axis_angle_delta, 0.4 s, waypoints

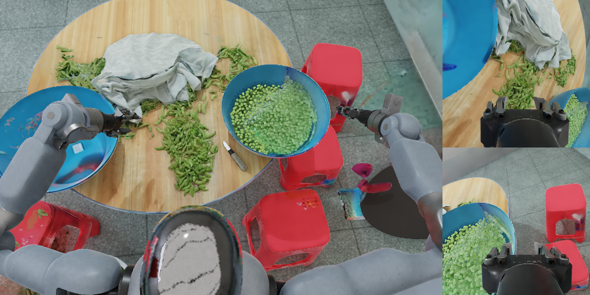R 670 -461 170, 66 26 -70, 6 -95 -29, 45. L 520 270 227, 46 -36 -81, 55 -60 58, 56. Camera -28 -30 1206, 44 1 -90, 6 -100 2

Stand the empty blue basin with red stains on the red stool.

right position: 0.4 -0.8 0.7; rotation: -0.28 -0.94 -0.20 0.8; gripper: 4.6
left position: -2.7 5.8 0.5; rotation: -0.04 -0.24 0.97 7.5; gripper: 5.7
